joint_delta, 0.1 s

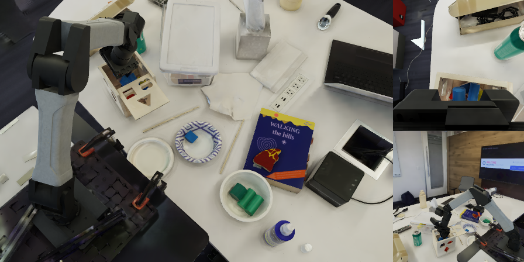R joints 25 137 97 -39 -29 -53, 393 237 114, -5 50 -86, 98 -13 -14, 26. Camera 86 -343 932, 34 29 -89, 65 -76 0

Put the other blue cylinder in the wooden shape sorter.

R500529501531501497490
